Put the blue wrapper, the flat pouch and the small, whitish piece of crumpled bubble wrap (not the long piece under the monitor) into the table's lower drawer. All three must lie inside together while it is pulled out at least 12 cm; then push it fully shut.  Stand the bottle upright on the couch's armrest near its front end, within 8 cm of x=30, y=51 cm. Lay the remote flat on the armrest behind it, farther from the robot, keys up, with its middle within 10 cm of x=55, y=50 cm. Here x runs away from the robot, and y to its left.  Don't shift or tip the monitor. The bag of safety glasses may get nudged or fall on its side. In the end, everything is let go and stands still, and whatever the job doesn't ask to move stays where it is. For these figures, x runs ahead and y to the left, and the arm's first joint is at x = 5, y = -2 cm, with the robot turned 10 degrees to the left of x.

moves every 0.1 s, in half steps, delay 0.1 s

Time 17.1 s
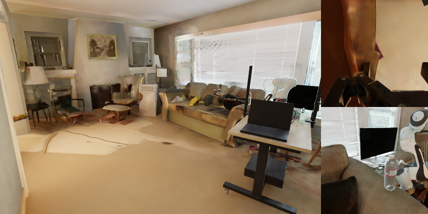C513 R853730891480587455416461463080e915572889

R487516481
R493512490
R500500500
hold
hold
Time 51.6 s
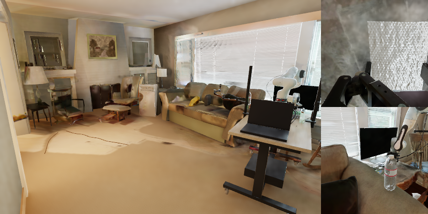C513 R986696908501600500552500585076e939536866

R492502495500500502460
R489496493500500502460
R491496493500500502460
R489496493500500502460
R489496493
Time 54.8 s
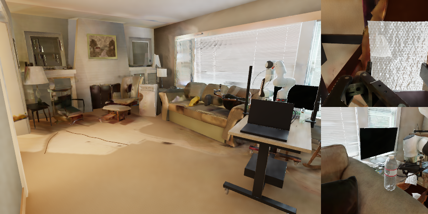C513 R876680896500596473564521574074e876511884

R466622474486504505490
R483644485488502507490
R491650493490498507490
R494648496492498507490
R500630506496498506490
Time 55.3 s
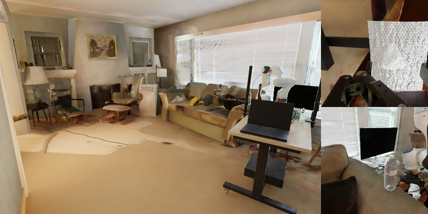C513 R872703892499594466565527571074e873529894

R507614514498500506490
R514598521500500506490
R520590525
R520582525
R519576521502498504490
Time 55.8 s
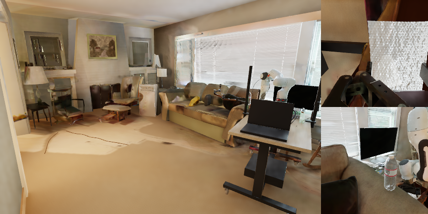C513 R875722894498594465566528570074e874549900

R513570513
R509564509502496502490
R505562508504496500490e494562500
R505560508
R505560508
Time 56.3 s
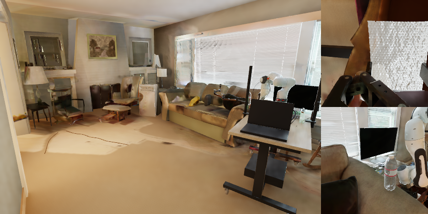C513 R877734895498594466566526570074e875562900

R505560508504496498490
R505558510
R505558510
R503540508
R503524508
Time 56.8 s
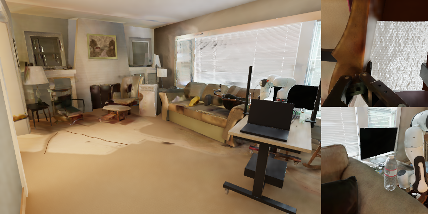C513 R877744896499594467566525571074e875571900

R501508508
R501500508
R499496508
R500494504
R500494502
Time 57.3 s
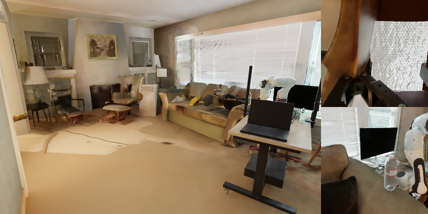C513 R878746896500595468566524571074e874574899

R500494500
R500494500
R500494500
R500494500
R500494500
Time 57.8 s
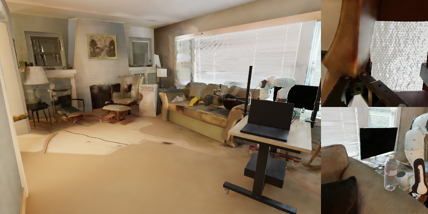C513 R878746897500595468565524572074e874574899

R500494500
R500494500
R500494498
R500496498
R500496496
R500496496
R500498496
hold
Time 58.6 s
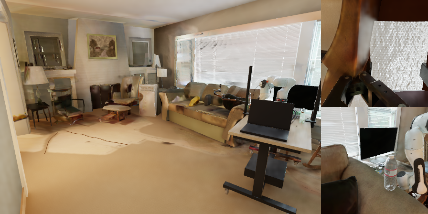C513 R878746897500595468565524572074e874574899

hold
hold
hold
R500500500500500500514
R500498500500500500514
R500498500500500500514
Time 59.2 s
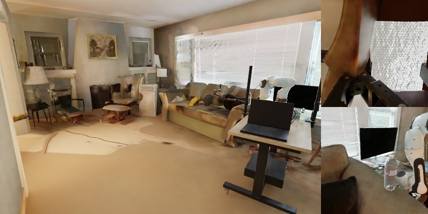C513 R878746896500595468565524572079e874573899

R500498500500500500509
R498478500
R496460498
R496440498498502502500
R494428498
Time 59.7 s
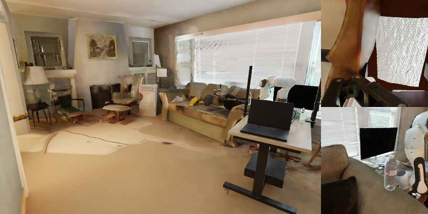C513 R878743896500595468565525572088e874571900

R492420497498502504500
R490418495496502506500
R485414489496502506500
R479412485496502506500
R468400478496502506500
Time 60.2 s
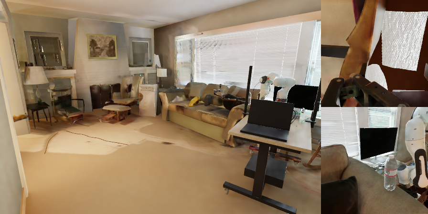C513 R877729896499594467565525571088e874556900

R460392475496500506500
R462378477
R469366480
R483344489502502500500
R494324496506502498500
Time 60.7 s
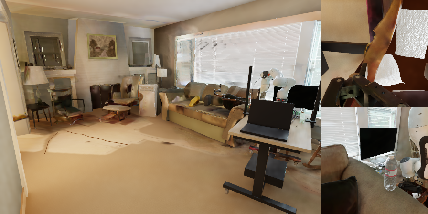C513 R872710893497594467565527571088e873536896

R510310501508502495500
R526304500508502493500e474310392
R570332501511506491500e495340396
R606362503513508491500
R640410500515510491500
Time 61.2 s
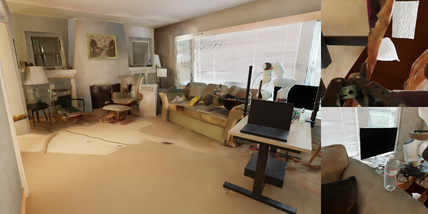C513 R881680895500596474567519572088e874511884

R662446501514512493500
R675472506516512493500
R679486514518510493500
R682492517517508491500
R680492522517508491500
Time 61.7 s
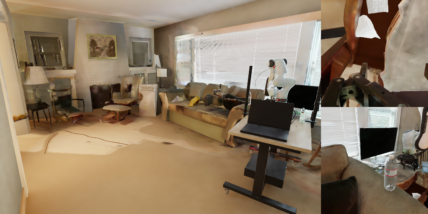C513 R909673893502598480574512566088e884503877

R680492529519508491500
R683494533519508491500
R687496531519506489500
R690500529517506489500
R692504527517506489500
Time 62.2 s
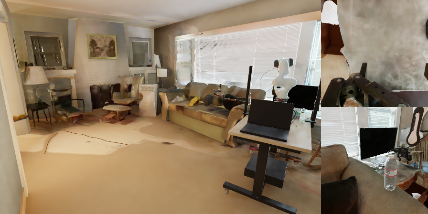C513 R945669894506599491580500560088e903503872

R692508529515506489500
R693512531515506489500e597550483
R691516531515508489500
R689526531515508491500
R687534531516508493500
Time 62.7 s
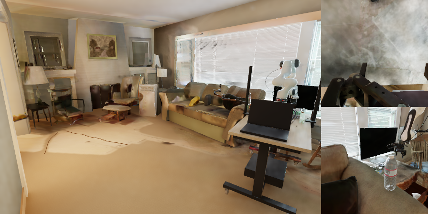C513 R976666894513599499583490555088e917507866

R685548531516508493500
R684560529516510493500
R656566529514508495500
R630568529512506497500
R584556530508504499500
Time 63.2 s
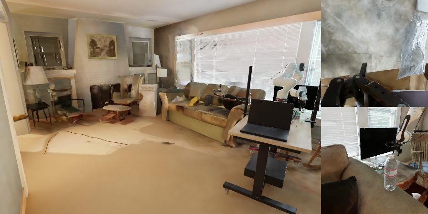C513 R999670895519598507586480548088e933518860

R550542529
R526530528
R514520525
R512516521
R511516517
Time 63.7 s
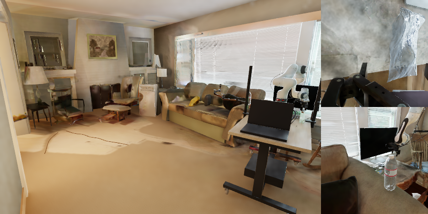C513 R999674897519598509586479547088e937524860

R511516511
R509514507
R506510502
R504504500
hold
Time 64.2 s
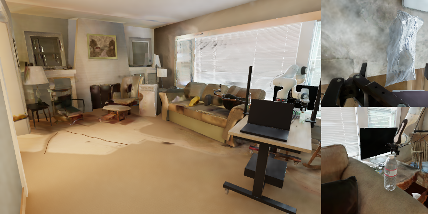C513 R999676898518598510586479547088e939526860

R498496500
R496494500
R496496500
R496496498
R496496498
R496496498
R496496498
R496496498
R496496498
R496496498
R496496498
R496496498
R496496498
R498496498
R498496498
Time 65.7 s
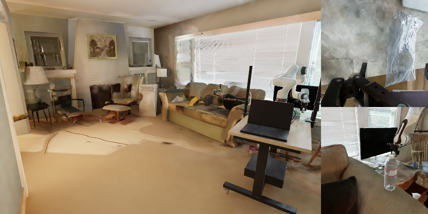C513 R999676899518598510586479546088e939527860

hold
hold
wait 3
R511520507
R519538513
R529558520502500498500
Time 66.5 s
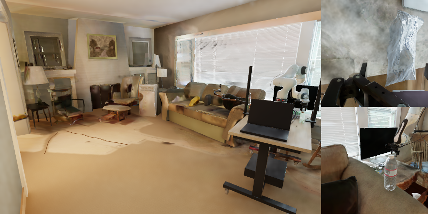C513 R999676898518598510586480546088e939527860

R540574527
R544582529
R544584529
R544578527
R542572525
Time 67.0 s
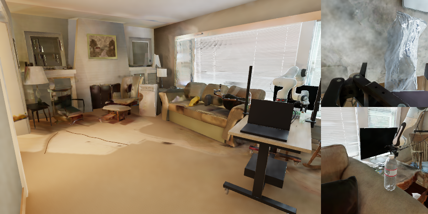C513 R999685901518598510586479547088e941535862

R536554522
R529540516
R523530510
R519524509
R515522507500500498460
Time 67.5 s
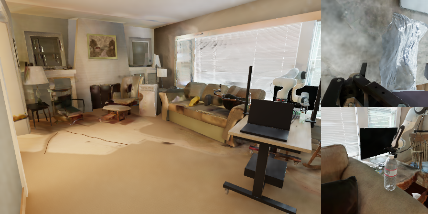C513 R999690903519598510586479547088e943542863

R512520505500500498460
R510516501500500498460
R506508500500500498460
R504502498500500498460
R502502496500500500460
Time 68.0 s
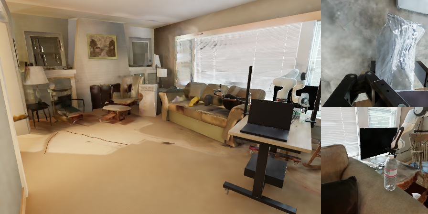C513 R999692904519598510586478546064e943545863

R500500496500500500460
R500500496500500500460
R500500496
R498500496
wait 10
R489482493
R481462485
R468434476
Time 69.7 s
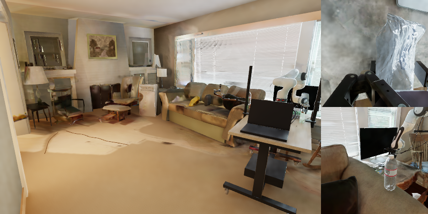C513 R999692903519598510586478546063e943542863

R460406471
R428382471498498500490
R396370469496496502490
R352394476492492505490
R318422485488488505490
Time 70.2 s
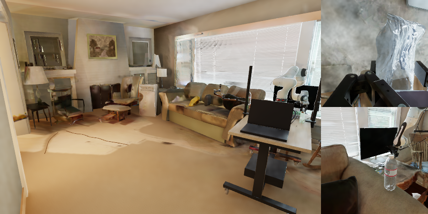C513 R999680899518598509586480547063e938529863

R303448488484488505490
R301464490482488505490
R309470489482488505490
R319468491484488503490
R325468490484490503490
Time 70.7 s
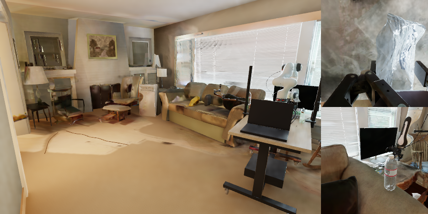C513 R972678898510599499582492557063e922516870

R329466490486490503490
R329466494486490503490
R329468496486492503490
R331468498486492503490
R329470498486492505490
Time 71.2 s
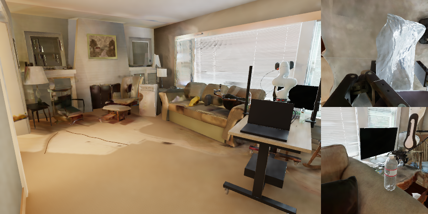C513 R941678897507599490577501564063e904511878

R327472498486492507490
R327472498486492507490e373464497
R326474502486492507490e375466491
R322476504485492509490
R318484507485492509490
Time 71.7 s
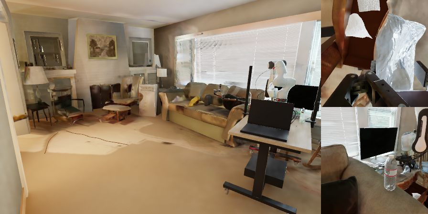C513 R907678895504598481571511570063e883508882

R320492507485492511490
R350526506487494511490
R378558509487496511490
R427598511489500509490
R461632511488502507490
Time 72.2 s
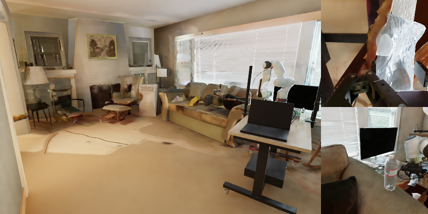C513 R877681894500596472564521574063e868510883

R483654509490504505490
R491666513492504505490
R497658520496504504490
R500646524498504504490
R502630532
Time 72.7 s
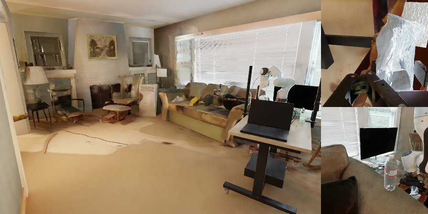C513 R873707891498593464565529571062e868534896

R506616536
R509606537504500504490
R511600537506500504490
R510592535508498501490
R510584535508498499490e492584505
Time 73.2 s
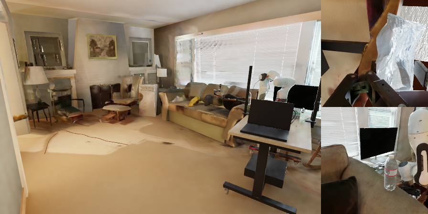C513 R874725892497593463565529570062e870553900

R510578533508498497490
R512572533510498495490
R514570535510498493490
R518568533510496493490
R516550531508496493490
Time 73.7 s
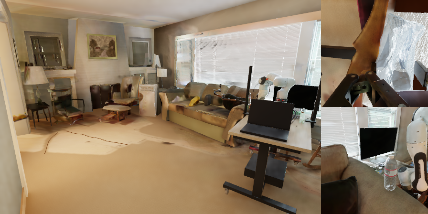C513 R875737894498594465566527570062e870564900

R514534529508498493490
R512518527508498495490
R510510527506498496490
R510508525506498496490
R510506525506498496490
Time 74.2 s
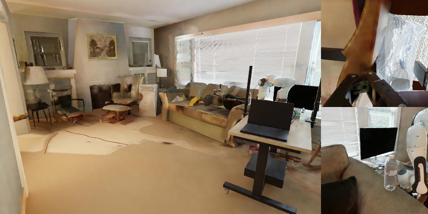C513 R876740895499594466566526571061e869568900

R507506520
R505506512
R504506504
R504504500
hold
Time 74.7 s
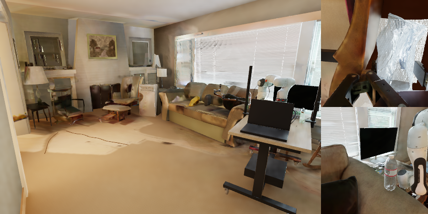C513 R877741897502595469565523572061e866569899

hold
hold
hold
hold
R498498500500502502520
R498496500500502502520
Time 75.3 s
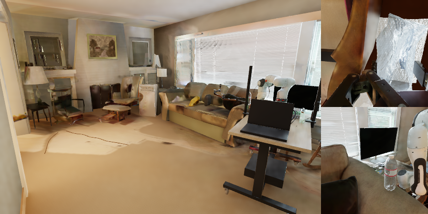C513 R877741897502595469565522572060e866569899

R498496500500502502520
R498496498500502502514
R490476495499498510500
R481456491497494520500
R475434488496492528500
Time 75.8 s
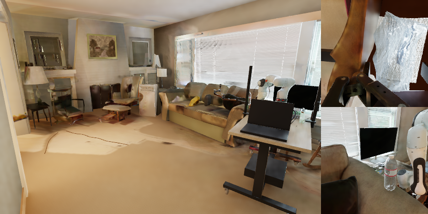C513 R877741897499595468564525573080e870568900

R473414486496492532500
R469402482497490536500
R464396476495488538500
R449410463491474543477
R438424450487458545477
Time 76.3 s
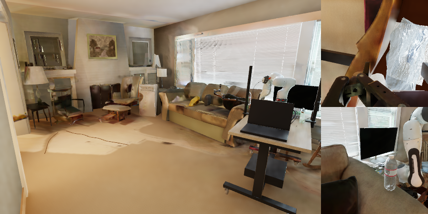C513 R872730896481593468553537576078e885560900

R421444437486444551460
R411460428486434553462
R409474426486430555460
R415484430488430553460
R436510442489448541461
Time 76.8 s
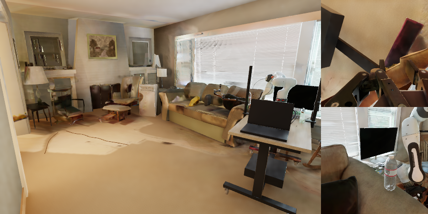C513 R858724886468583454511552585034e893558899

R453534457492464527471
R474554470493480515481
R484566477493488509491
R493552482492492505500
R497532486494492502500e486536499
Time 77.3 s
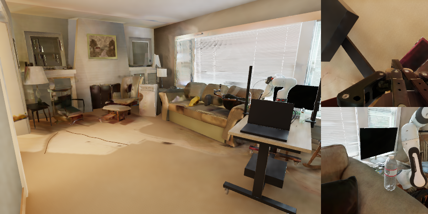C513 R850731881464577447488553584000e893566898

R501514490494494500500e486516501
R503502492494494498500
R505496492494494498500
R505494490492494499500
R505496490494494496500
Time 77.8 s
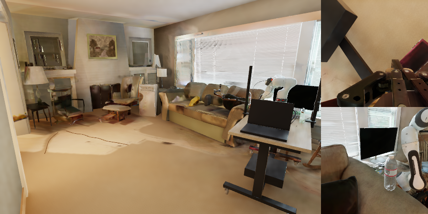C513 R849733880464576446486553584000e893570898

R505498492496496496500
R506498494
R504498496
R504496500
R502496502
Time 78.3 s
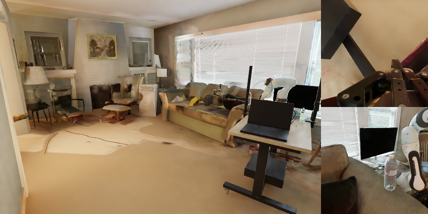C513 R850734879466575444485555582000e891570898

R500496502
R500496502
R500496502
R500496502
R500496500
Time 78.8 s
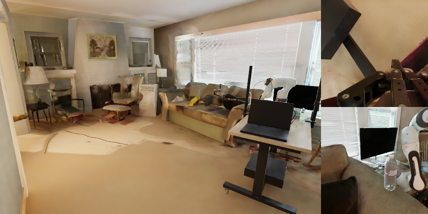C513 R850734879466575444486555582000e891570899

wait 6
R521500513503500492500
R542500527509498481500
R563502542512496473500
R574504549518494467500
R576506553519492463500
R580508555519492461500
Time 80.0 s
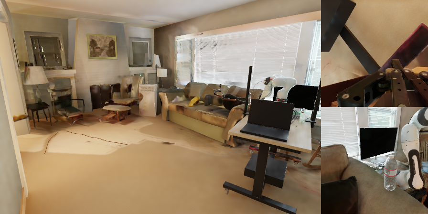C513 R858733884474580446492554584000e887567899

R586508558521492460500
R591508562521494460500
R586508560523494460500
R582508558523496460500
R578506555521496460500
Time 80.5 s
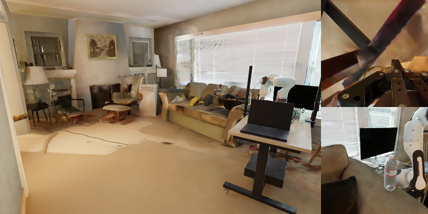C513 R871734892495588453501547588000e874563900

R574506553521496462500
R574504553521494462500
R574506553521494462500
R565508548520496469500
R559512544516496477500
